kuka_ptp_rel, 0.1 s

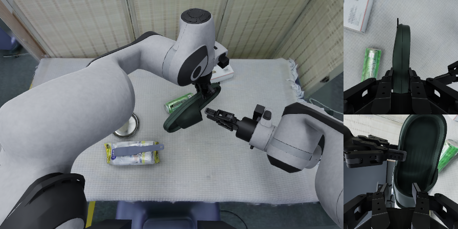R joints -7 -2 -9 -152 96 111 -116, 475 -170 226, 50 83 -26, 3 -32 -95, 42. L joints -8 29 -28 -93 3 121 -27, 563 -142 227, -7 -19 -98, -78 -60 17, 21. Camera 213 -28 869, 37 0 -93, 1 -100 1

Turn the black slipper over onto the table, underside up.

R: PTP_REL {A1 -0.93, A2 -0.98, A3 -0.77, A4 0.28, A5 -2.85, A6 0.45, A7 1.63}
R: GRIP(42.3)
L: PTP_REL {A1 -0.68, A2 -1.47, A3 0.12, A4 -2.26, A5 1.08, A6 2.11, A7 -0.41}
L: GRIP(0.0)
